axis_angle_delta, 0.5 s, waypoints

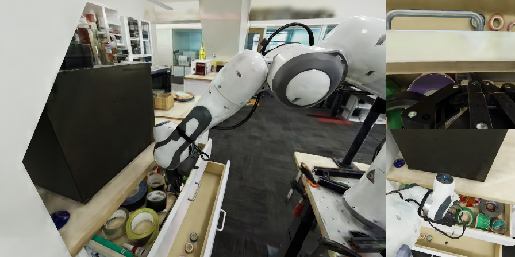R 630 12 -127, -21 9 -97, 3 100 9, 0. Camera 420 471 469, 27 -85 -45, -95 -32 3

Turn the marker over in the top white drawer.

position: 1.5 0.3 -0.1; rotation: 0.24 -0.97 -0.09 4.4
